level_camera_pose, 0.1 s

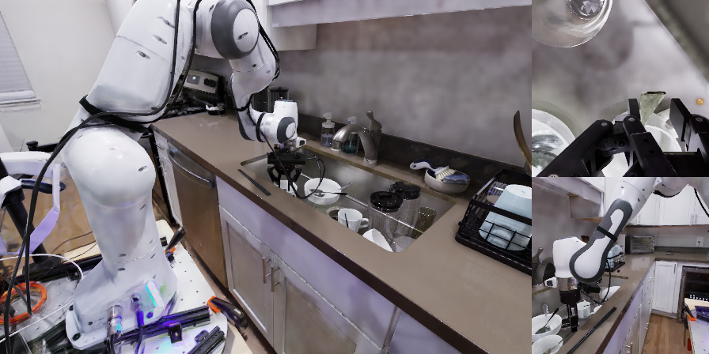R 63 516 909, -1 100 0, -100 -1 8, 34. Camera 458, -1 46 89, 100 2 0
R516629477499600500400499508034

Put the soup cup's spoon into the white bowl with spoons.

R516632478499600500400499508034
